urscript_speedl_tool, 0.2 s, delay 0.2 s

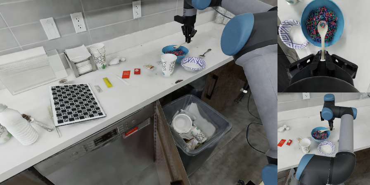R 302 388 959, 10 99 3, -37 1 93, 11. Camera 507, -4 65 76, 100 6 0

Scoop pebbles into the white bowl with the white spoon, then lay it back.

speedl(in_tool([-0.055, -0.082, -0.012, -0.21, -0.15, -0.11]), a=5)
rq_move(255)
